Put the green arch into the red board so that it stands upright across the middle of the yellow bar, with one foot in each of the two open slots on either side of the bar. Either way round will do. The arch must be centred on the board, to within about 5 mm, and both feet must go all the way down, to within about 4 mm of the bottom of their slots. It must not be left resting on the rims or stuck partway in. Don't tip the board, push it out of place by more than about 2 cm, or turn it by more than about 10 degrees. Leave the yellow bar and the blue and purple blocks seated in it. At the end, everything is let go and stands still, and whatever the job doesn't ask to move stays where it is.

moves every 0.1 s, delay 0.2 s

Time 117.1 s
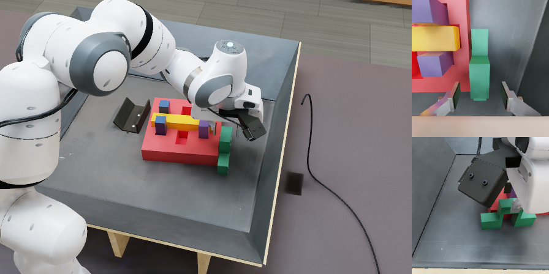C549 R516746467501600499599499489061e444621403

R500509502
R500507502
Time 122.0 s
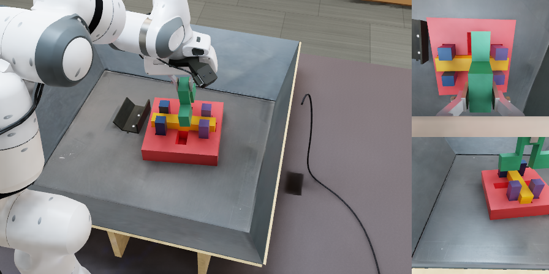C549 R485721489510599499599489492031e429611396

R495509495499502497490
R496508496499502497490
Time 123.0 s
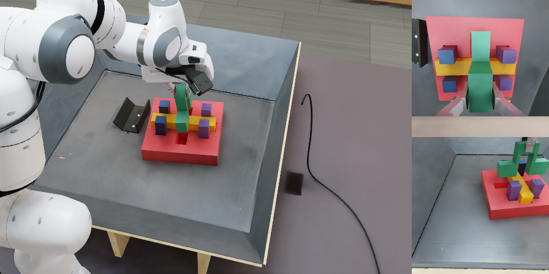C549 R484727489511599499599489492031e429613398

R497498496500502498490
R497498496500502498490
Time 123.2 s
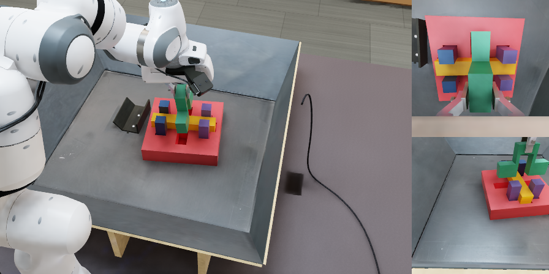C549 R484728489511599499599489492031e429613398

R497498496
R497498496
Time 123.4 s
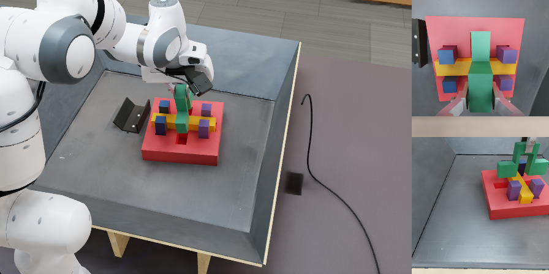C549 R484728489511599499599489491031e429613398

R498497496
R499496496
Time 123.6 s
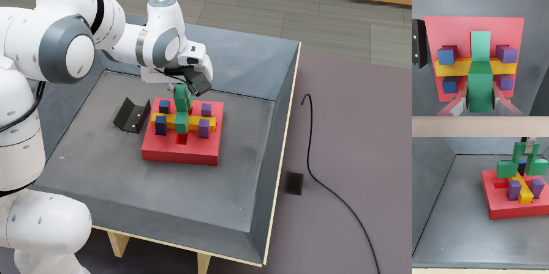C549 R483728489512599498599488491031e429613398

R500496497
R500495497
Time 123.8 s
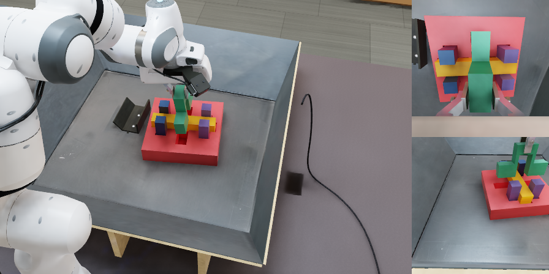C549 R483728489513599498599487490031e428613398

R500496498
R499498499
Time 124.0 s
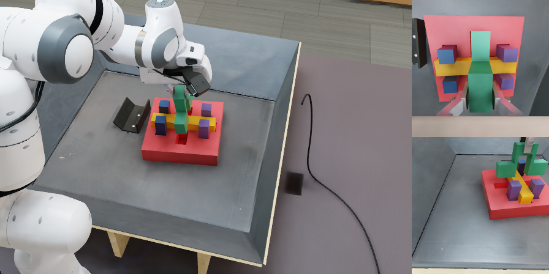C549 R483728489513599499599487490031e428612398

hold
hold
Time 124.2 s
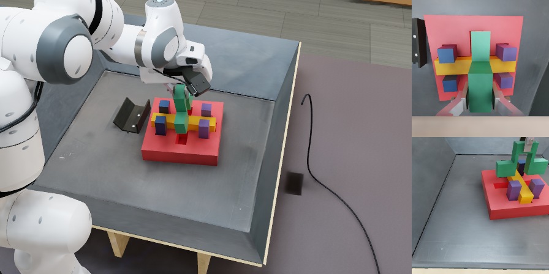C549 R483727489513599499599487490031e428612397

hold
hold
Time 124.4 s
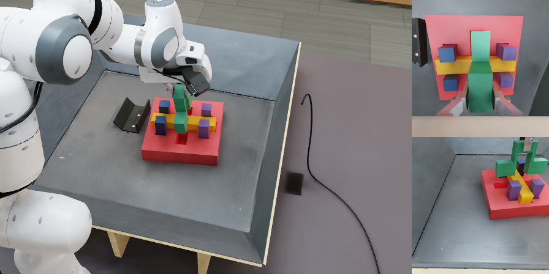C549 R483727488513599499599487490031e428612397

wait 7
R501504501
R500507500
R500508500
R500510500499500499490
R500512501
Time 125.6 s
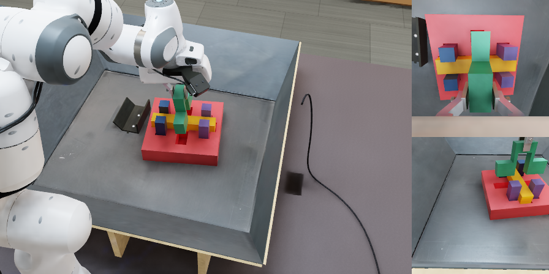C549 R482727488513599499599487490031e428612397

R500512502
R501510502
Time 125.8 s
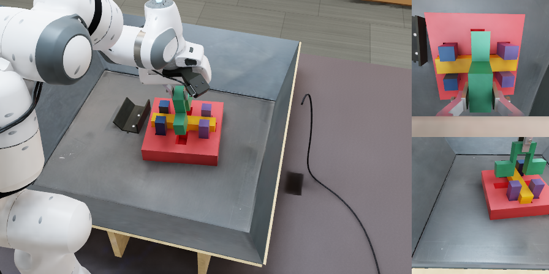C549 R482728488513599498599487491031e428612397

R501508503
R501507503
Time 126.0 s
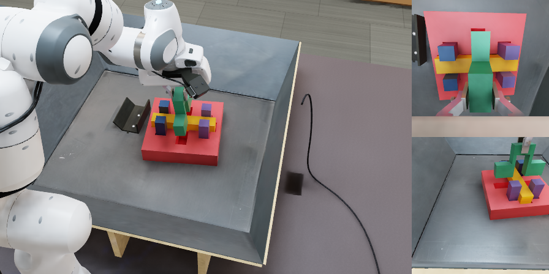C549 R482729487513599498599487491031e428612398

R501506503
R501506503
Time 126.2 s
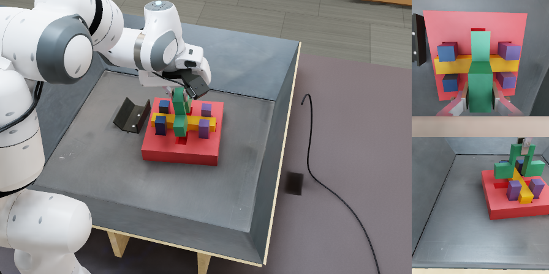C549 R482729487513599498599487491031e428612398

R501505502
R501504502
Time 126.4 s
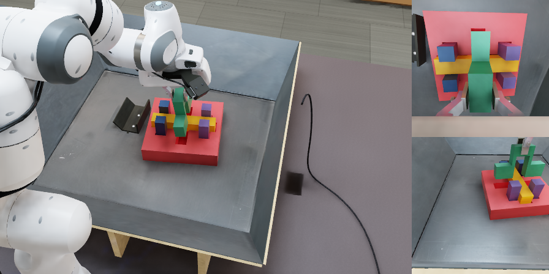C549 R482730488513599498599487491031e428612398

R501502502
hold
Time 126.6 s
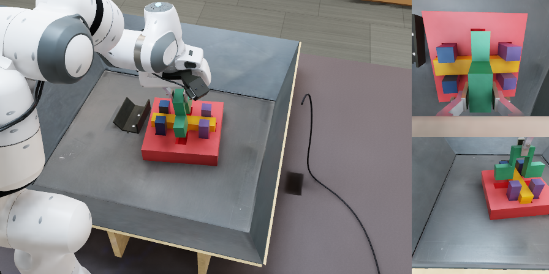C549 R482731488513599498599486491031e428613399

R501499502
R501499501
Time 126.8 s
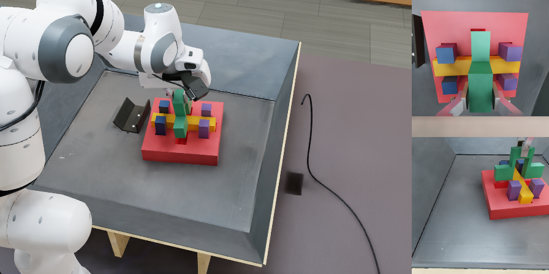C549 R482731488514599498599486490031e428613399

R501499501
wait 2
R501502501
R500505500
R500508500
R500511501
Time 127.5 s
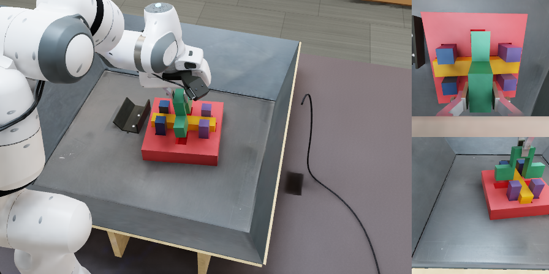C549 R482731488514599498599486490031e428613399

R500510501
R500510501
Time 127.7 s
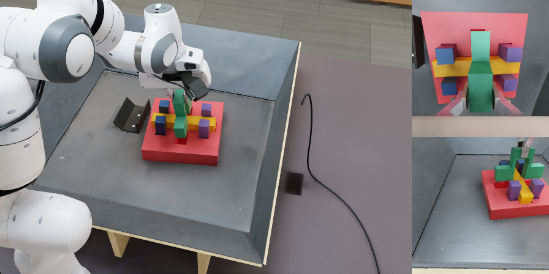C549 R482732488514599498599486490031e428613399

R500510501
R500508501
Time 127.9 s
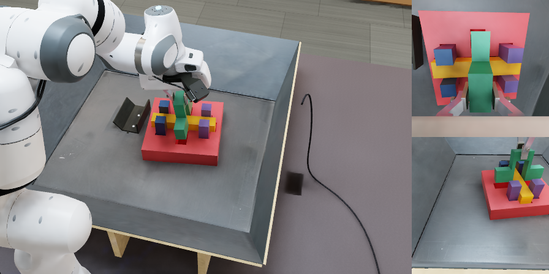C549 R482734488514599498599486491031e429614400

R499508501
R499509501
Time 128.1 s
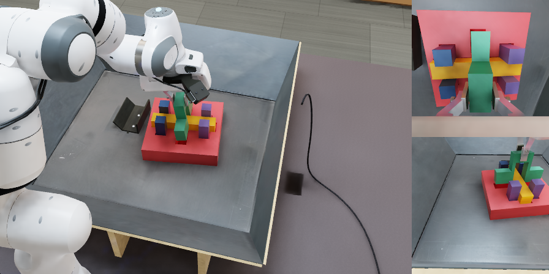C549 R483735488514599498599486491031e429614401

R499508501
R499506501
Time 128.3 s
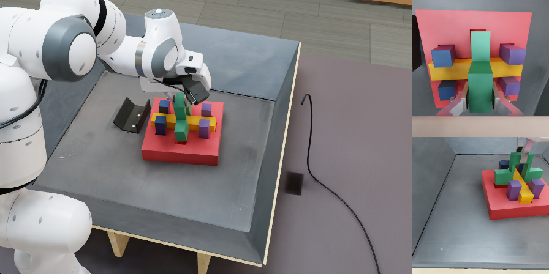C549 R483736488514599498599486491031e429615402

R499505501
R499503501
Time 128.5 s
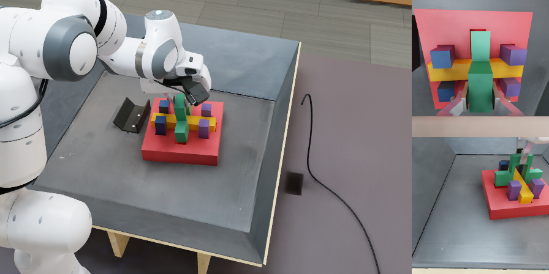C549 R483737488514599498598485491031e429615402

R498502501
R498502501
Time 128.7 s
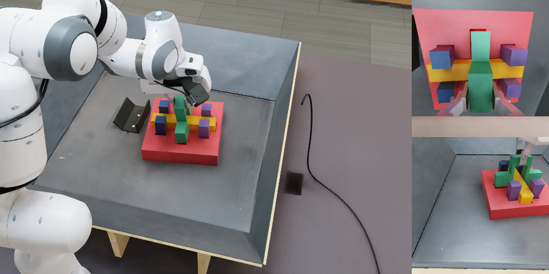C549 R483737488515599497598485491031e429615402

R498502501
R498503501
R498503501
R498502501
R498502501
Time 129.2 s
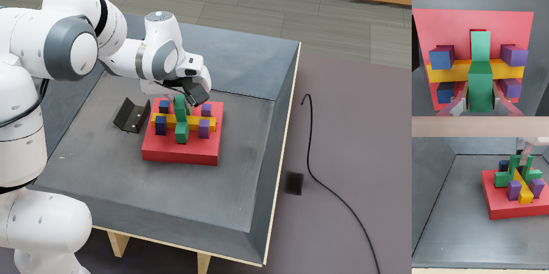C549 R483738488515599498598485491031e429615403

R499501501
R499501501
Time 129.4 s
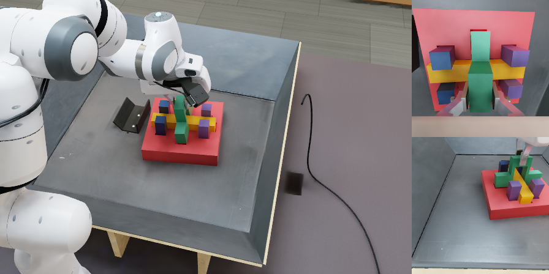C549 R482738488514599498598485491031e429616403

R499502500
R499502500
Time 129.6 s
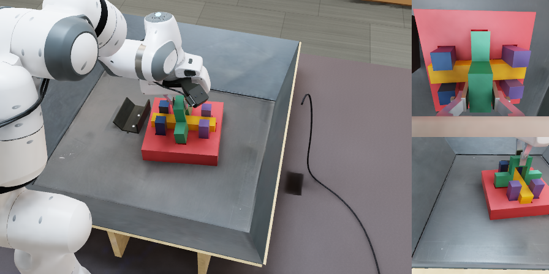C549 R482738488514599498599486490031e429616403

R499502500
hold
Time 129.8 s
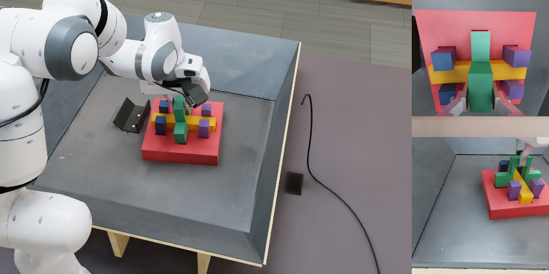C549 R482738489514599498599486490031e429616403

R499501500
hold
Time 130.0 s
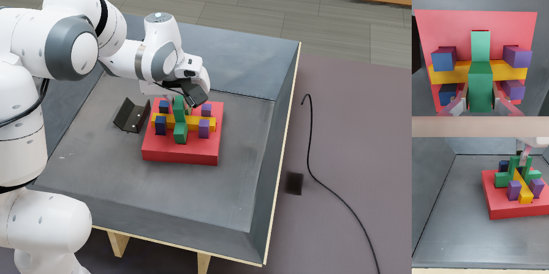C549 R482739489514599498599486490031e429616403

R499501500
R498501500
R498501500
R497501501
R497501500
R497502500
R497503500
R498504499
R499505499500500502490
R500506498501500503490
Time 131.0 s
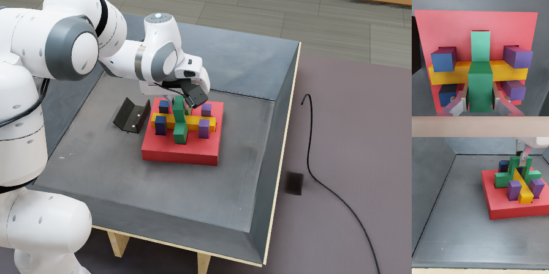C549 R482739489514599498599486490031e429616403

R502507498501499505490
R502508498500499506490
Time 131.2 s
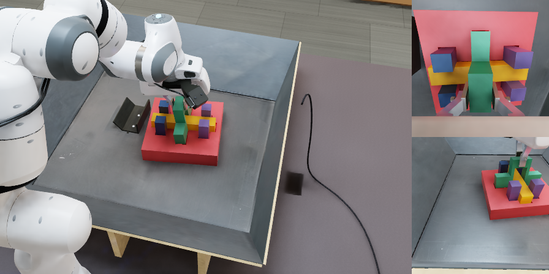C549 R482739489513599498599486490031e429616404

R503508498500499507490
R504508498500499507490
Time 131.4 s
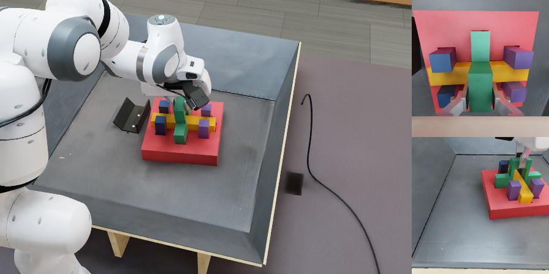C549 R482740489511599499599489489031e430616404

R504509498499499507490
R504510498499498506490
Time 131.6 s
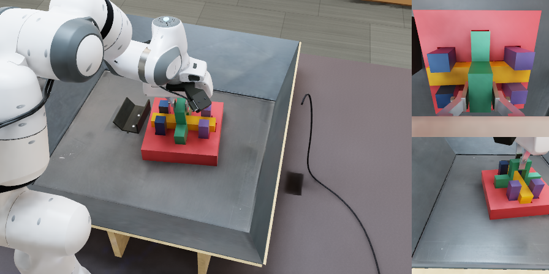C549 R483741488507600500599493489031e432617404

R503507498498498505490
R502507499498498503490
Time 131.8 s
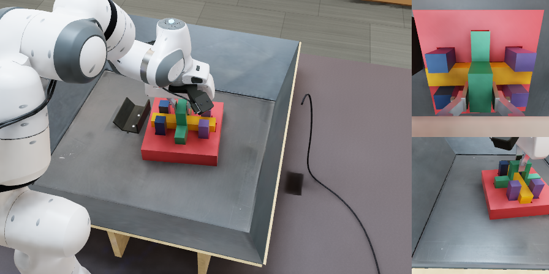C549 R484743488504600501599496489031e433618404

R501507499498498502490
R501506499498498501490
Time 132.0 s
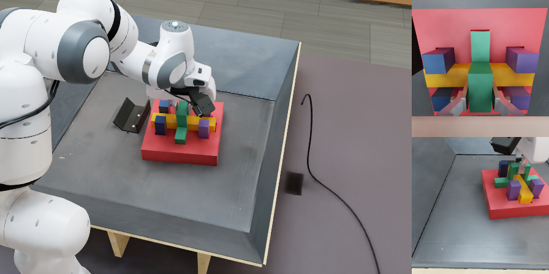C549 R484744488503600501599497489031e433618405

R501507499
R501507499
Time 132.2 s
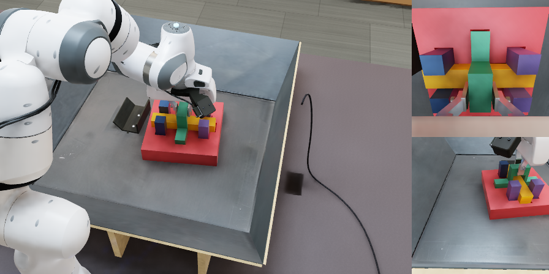C549 R484745488503600500599497489031e434619406

R501507500
R501507500
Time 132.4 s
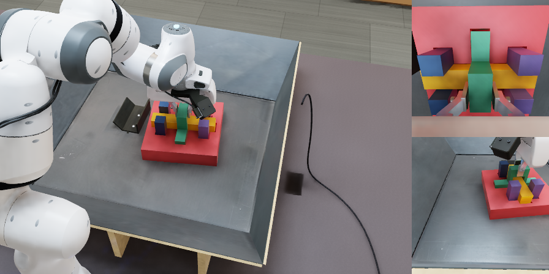C549 R484746488502600500599498489031e434619406

R501508500
R501508500
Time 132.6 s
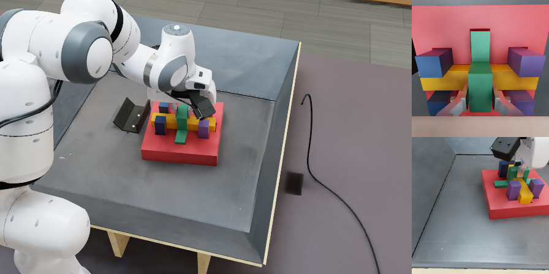C549 R484747488502600500599498489031e434620407

R501509500
R501509500
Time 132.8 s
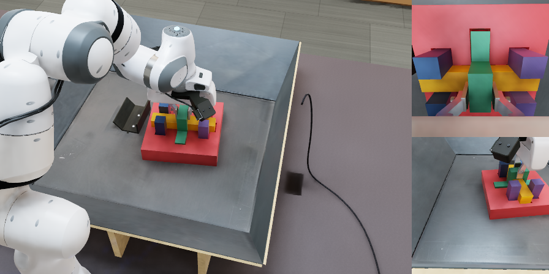C549 R484748488502600499599498489031e434620407

R501509500
R501511500
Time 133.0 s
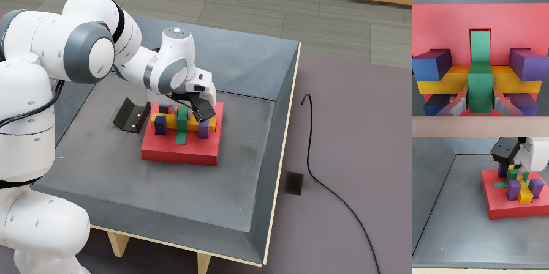C549 R484749488502600499599498489031e434621408

R501514500
R501516500
R501519500
R501518500
R501518500
R501518500
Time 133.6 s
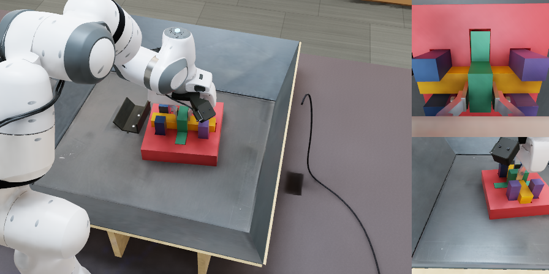C549 R484749488502600500599498488031e435621408

R501518499
R501518499
R501518499
R501518499
R501518499
R501509499
R501500499
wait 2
R501500499499498500534
R501499499499498500534
R501498499499498500527
R501497499499498501508
